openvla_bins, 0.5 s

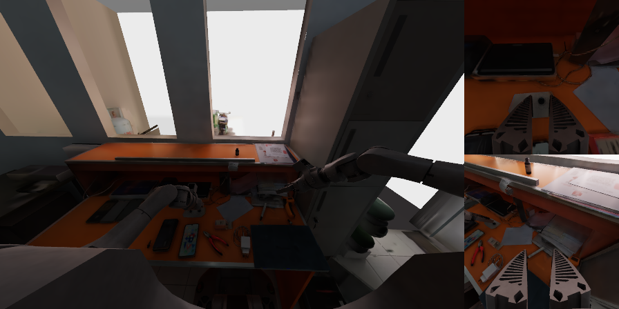R 274 187 715, -37 44 82, 82 -25 51, 65. L -216 326 837, 0 46 89, 100 0 0, 43. Base. Camera 735, 0 -89 -46

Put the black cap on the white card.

128 128 128 128 128 128 140 127 99 92 128 127 130 234 128 128 128
